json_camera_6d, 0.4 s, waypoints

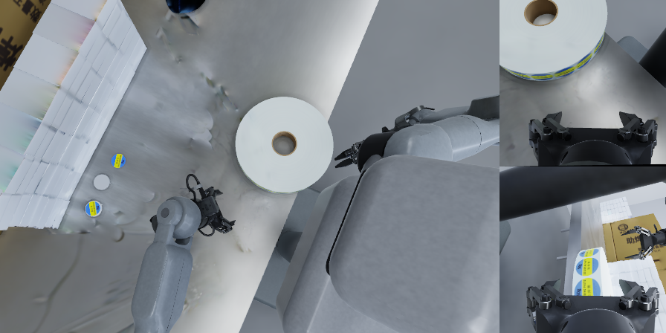R 285 -12 1214, -91 41 11, -23 -27 -93, 89. L -66 122 1107, 36 -1 93, 43 89 -15, 89. Camera 1230, 0 -17 -99
{"right": {"position": [0.285, -0.012, 1.214], "rotation": [0.354, 0.870, -0.342, -0.234, -0.272, -0.934], "gripper": 0.089}, "left": {"position": [-0.066, 0.122, 1.107], "rotation": [0.831, -0.455, -0.320, 0.428, 0.891, -0.155], "gripper": 0.089}}

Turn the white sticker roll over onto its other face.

{"right": {"position": [0.285, -0.012, 1.214], "rotation": [0.354, 0.870, -0.343, -0.235, -0.272, -0.933], "gripper": 0.089}, "left": {"position": [-0.064, 0.129, 1.101], "rotation": [0.828, -0.461, -0.319, 0.435, 0.887, -0.154], "gripper": 0.089}}
